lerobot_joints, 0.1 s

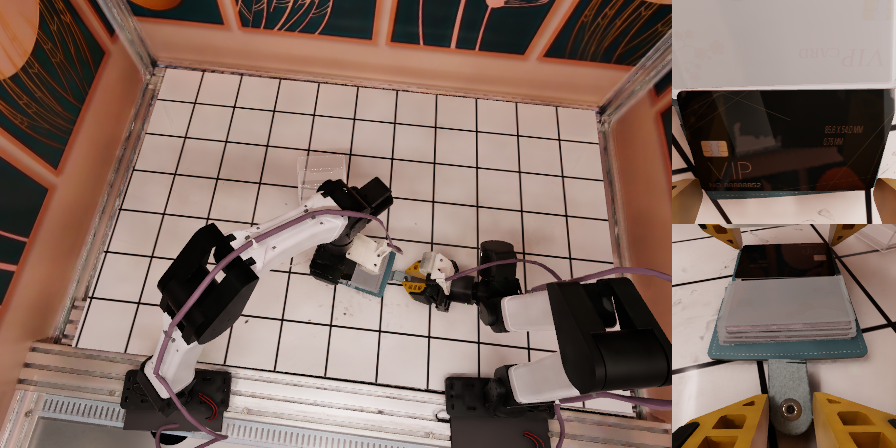R joints 7 96 13 32 -56 -45, 225 -143 16, 26 86 -44, 95 -30 -3, 20. L joints -48 124 93 -62 -2 61, 273 12 28, 0 5 -100, -95 32 1, 84. Camera 17 12 868, 36 0 -93, 2 -100 1
{"right_j1.pos": 7.2, "right_j2.pos": 95.9, "right_j3.pos": 12.5, "right_j4.pos": 31.8, "right_j5.pos": -56.3, "right_j6.pos": -45.2, "right_grip.pos": 21, "left_j1.pos": -47.8, "left_j2.pos": 123.8, "left_j3.pos": 93.5, "left_j4.pos": -61.7, "left_j5.pos": -1.7, "left_j6.pos": 60.6, "left_grip.pos": 85}

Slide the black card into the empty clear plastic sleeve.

{"right_j1.pos": 7.2, "right_j2.pos": 95.9, "right_j3.pos": 12.5, "right_j4.pos": 31.8, "right_j5.pos": -56.3, "right_j6.pos": -45.2, "right_grip.pos": 18, "left_j1.pos": -47.8, "left_j2.pos": 123.7, "left_j3.pos": 93.9, "left_j4.pos": -62.1, "left_j5.pos": -1.8, "left_j6.pos": 60.7, "left_grip.pos": 83}
